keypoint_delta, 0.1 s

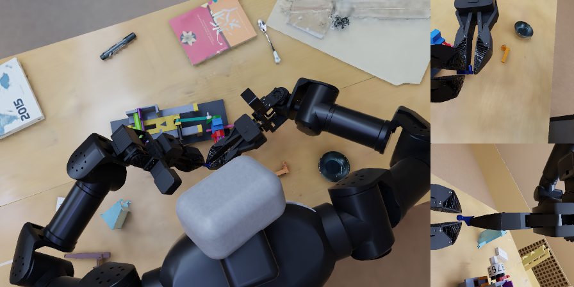R -12 1252 147, -76 20 -61, -48 46 75, 12. L -41 1234 150, 61 79 -7, -63 43 -65, 6. Camera 1403, 0 99 16, 100 0 0

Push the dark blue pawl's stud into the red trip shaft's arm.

R501499502511490483490510515 L499500500504498503497503496
